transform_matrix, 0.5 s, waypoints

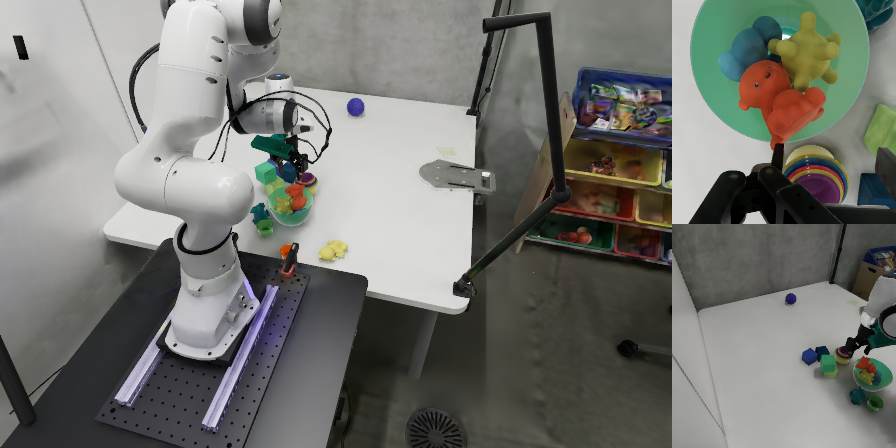R 546 25 128, 2 -1 -100, 29 96 -1, 73. Camera -481 -406 940, 70 19 -69, 25 -97 -1
matrix: -0.958 0.286 0.016 0.546 0.286 0.958 -0.013 0.025 -0.020 -0.008 -1.000 0.128; gripper: 0.073

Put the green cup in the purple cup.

matrix: -0.961 0.244 0.128 0.397 0.241 0.970 -0.034 0.066 -0.132 -0.002 -0.991 0.131; gripper: 0.072
